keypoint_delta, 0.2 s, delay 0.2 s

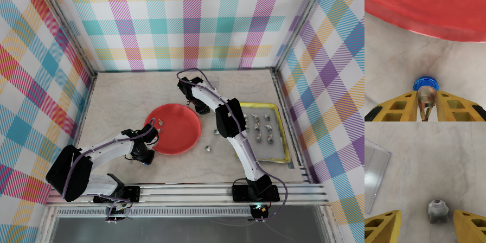R 108 902 625, 44 86 26, 21 18 -96, 51. L -191 911 325, 3 100 4, 91 -1 -41, 17. Camera 946, -2 86 50, 100 2 0

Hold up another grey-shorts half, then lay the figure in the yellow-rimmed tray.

R499498498500497505503499496 L501502500485499509516499495
